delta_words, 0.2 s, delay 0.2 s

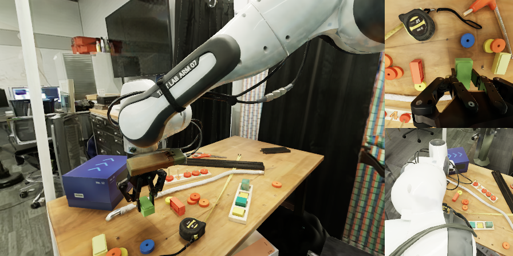R -144 341 470, -1 100 -2, -83 -2 -56, 32. Camera 426, -1 24 97, 100 3 0

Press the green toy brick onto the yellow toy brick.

R left 99 down 16 near 66 cw 3 tipright 1 close 32
